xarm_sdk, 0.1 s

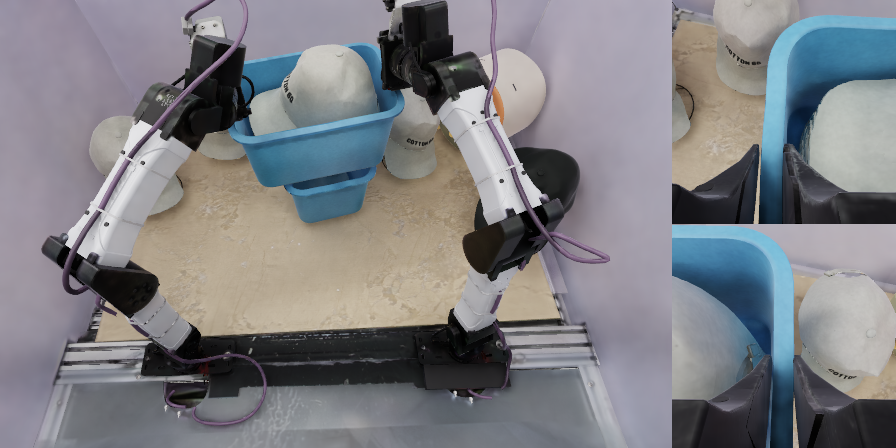R 468 -150 390, 87 20 -44, 22 -97 1, 16. L 398 165 388, 87 18 -45, 22 -98 3, 15. Camera -171 -28 893, 50 -1 -87, -4 -100 -1
right.set_servo_cartesian([468.2, -150.1, 390.0, 179.1, -63.7, 13.7])
right.set_gripper_position(149)
left.set_servo_cartesian([397.9, 164.8, 388.0, 176.8, -63.0, 15.5])
left.set_gripper_position(145)

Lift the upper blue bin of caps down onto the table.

right.set_servo_cartesian([430.0, -144.2, 388.6, 180.1, -63.2, 12.5])
right.set_gripper_position(4)
left.set_servo_cartesian([359.5, 172.7, 385.7, 177.6, -62.4, 15.1])
left.set_gripper_position(2)
